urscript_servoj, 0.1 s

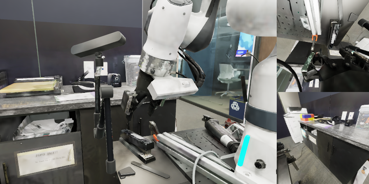R joints -8 -8 43 -164 -122 175 141, 259 219 58, 41 11 -91, -26 97 0, 77. Camera -247 384 246, 93 -30 -20, -30 -95 0
servoj([-0.1419, -0.1377, 0.7525, -2.8582, -2.1223, 3.0606, 2.4636])
rq_move(35)

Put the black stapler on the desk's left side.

servoj([-0.1307, -0.1394, 0.7522, -2.8628, -2.1339, 3.0567, 2.4854])
rq_move(1)
